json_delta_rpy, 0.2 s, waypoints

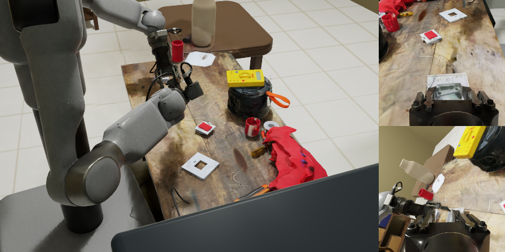R 396 69 167, 46 80 -37, 28 -53 -80, 32. L 417 211 35, -3 -71 -70, -100 4 0, 50. Camera -45 -995 908, 32 72 -62, 92 -40 0

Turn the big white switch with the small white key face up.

{"right": {"position": {"x": -0.1, "y": 0.3, "z": 0.2}, "rotation": {"roll": -0.1, "pitch": -0.1, "yaw": 0.0}, "grip": 0.37}, "left": {"position": {"x": 1.4, "y": -3.0, "z": 15.5}, "rotation": {"roll": -2.6, "pitch": 0.1, "yaw": 3.8}, "grip": 0.09}}
